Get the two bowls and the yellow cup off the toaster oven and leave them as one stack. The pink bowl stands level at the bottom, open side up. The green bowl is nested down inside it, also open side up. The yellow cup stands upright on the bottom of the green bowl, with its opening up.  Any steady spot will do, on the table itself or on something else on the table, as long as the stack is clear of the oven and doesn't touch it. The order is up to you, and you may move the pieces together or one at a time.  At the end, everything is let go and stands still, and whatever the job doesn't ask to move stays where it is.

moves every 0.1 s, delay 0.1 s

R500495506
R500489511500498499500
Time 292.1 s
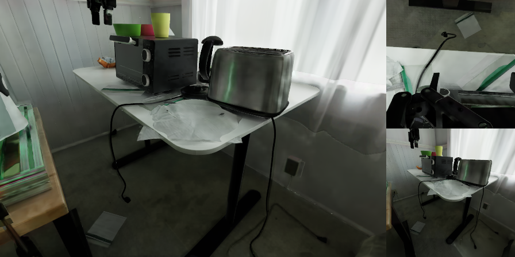C529 R428508415489599489430500571088e356403341

R500479525500495498500
R501469536500493498500
R501461552500489497487
R501458564500486497487
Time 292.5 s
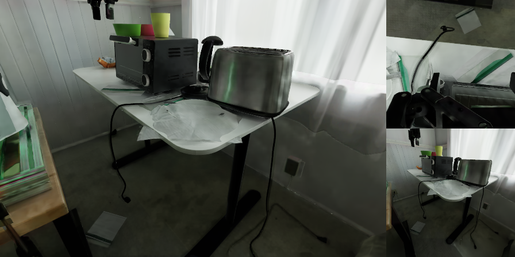C529 R428503421493599490426501567087e357402342

R501461574500483496478
R502466580499480495488
R504476583498478494478
R506484585498476494488
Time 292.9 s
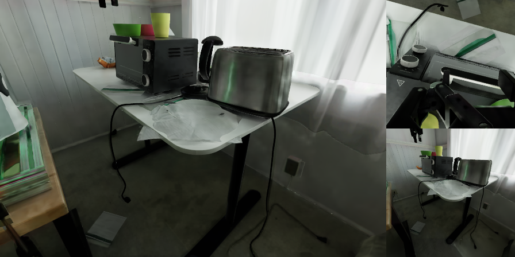C529 R427492443501600493416505554064e363401349

R508492588498476494478
R510498592499476493487
R511501595500477493483
R510503597500478493492
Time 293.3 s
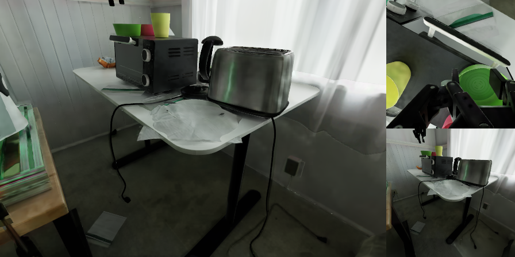C529 R427489467510599494407512534043e372400363

R510506596501480495494
R510508595501483495500
R510514583500488497500
R509519572500492498500
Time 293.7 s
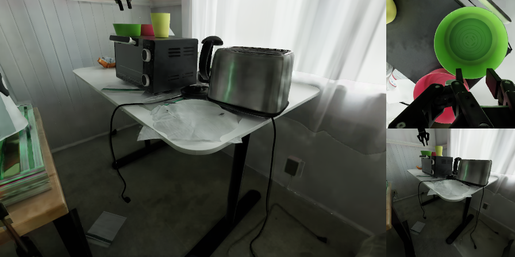C529 R427491492517598497403518516036e383404379

R508519553500496499500
R507517538
R506508524
R505500515
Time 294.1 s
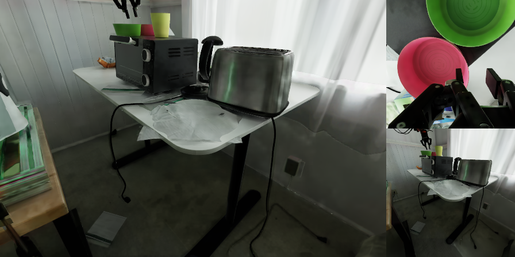C529 R428498505517598497402518510036e390410392

R504496510
R503494507
R503495506
R503496505
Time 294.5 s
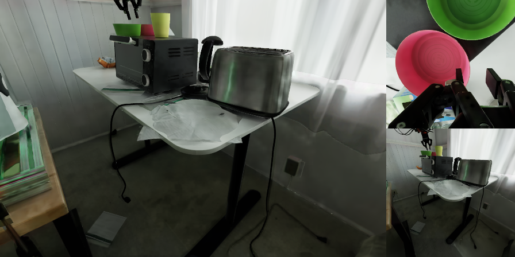C529 R429499507517598498402518510036e391411394

R502497504
R501499502
hold
hold
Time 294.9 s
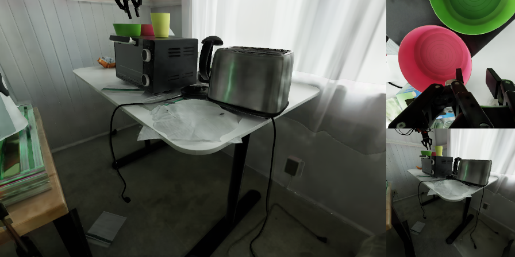C529 R429498509519598499402519511036e391412394

hold
R500499498
hold
hold
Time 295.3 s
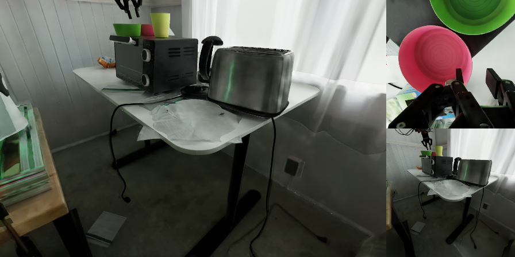C529 R429498509519598498402519511036e391412394

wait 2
R500505500
R500510500
R502518500
R503526501
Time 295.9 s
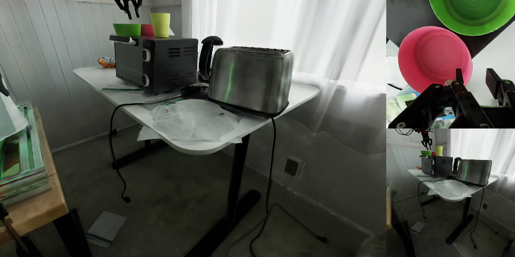C529 R429499509519598497402519511036e391412395

R504529501
R505530502
R505525502
R506519501
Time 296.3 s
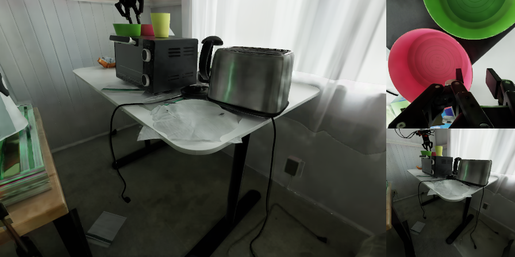C529 R430506509518598495402519510036e393414397

R505512500503500500488
R504506500503500500488
R504503501503500500477
R503503501503500500486
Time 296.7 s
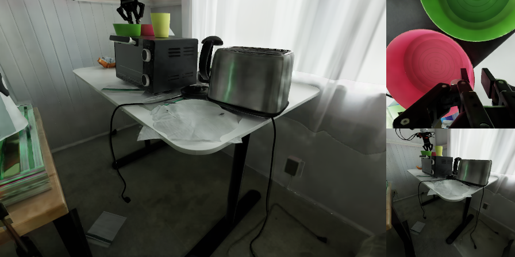C529 R430509508518598495402519510023e393414398

R503503501503500500478
R503503501503500500488
R503503500503500500490
R502502498
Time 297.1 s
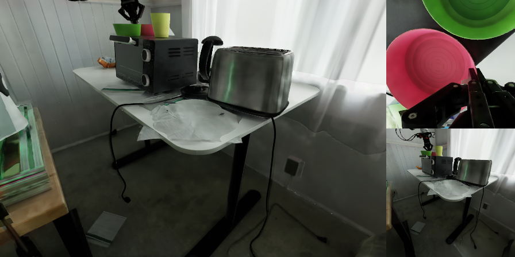C529 R431510509518598496402519511002e394414398

R500502497
R500502496
R499502496
R499502496
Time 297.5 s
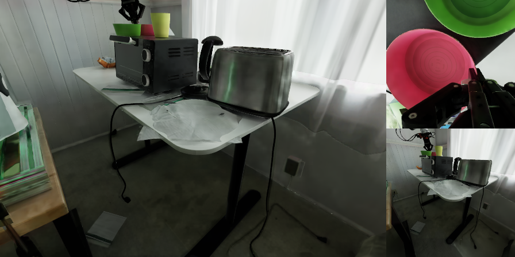C529 R431509510519598498402519511002e393414397

R500502496
R500502497
R499502497
R499502498
